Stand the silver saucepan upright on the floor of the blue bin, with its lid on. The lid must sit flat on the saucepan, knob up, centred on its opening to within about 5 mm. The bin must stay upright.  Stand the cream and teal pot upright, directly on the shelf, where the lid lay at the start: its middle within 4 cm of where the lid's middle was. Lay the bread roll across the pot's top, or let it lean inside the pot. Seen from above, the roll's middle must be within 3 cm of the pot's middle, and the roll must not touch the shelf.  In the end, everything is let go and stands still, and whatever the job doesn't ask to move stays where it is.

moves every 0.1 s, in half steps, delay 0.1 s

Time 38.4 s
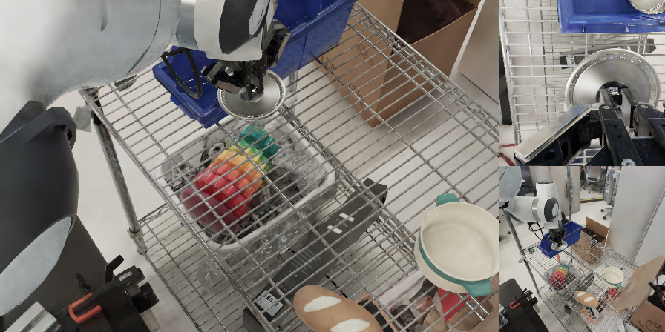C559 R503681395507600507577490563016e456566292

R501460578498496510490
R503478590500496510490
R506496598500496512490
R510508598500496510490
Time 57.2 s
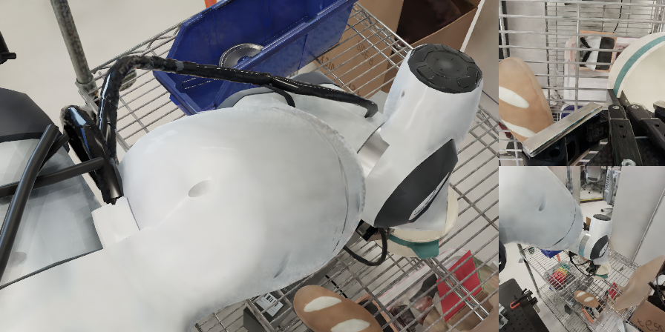C559 R547705347501600501576499565003e474577275

R424494541504500494497
R426494541504500494497
R426494543504500494497
R428494543504500494497
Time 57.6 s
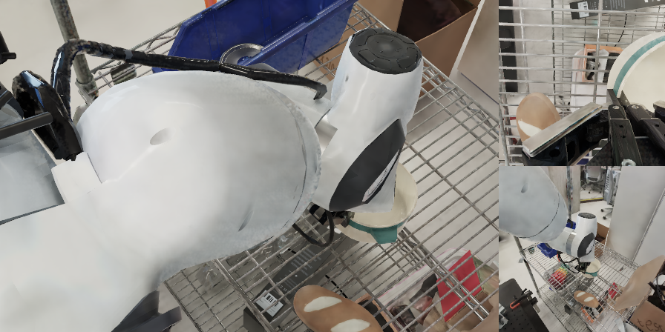C559 R534705353501600500576499565003e470573278

R428492545504500494497
R430492547506500496497
R430492547506500496497
R430492549506500496497
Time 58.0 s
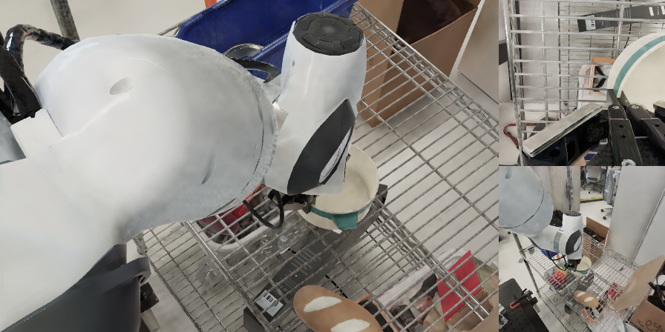C559 R521706358501600500576499565003e466569280

R430494549506500494497
R430496551506500494497
R430496551506498494497
R432500554506498496497
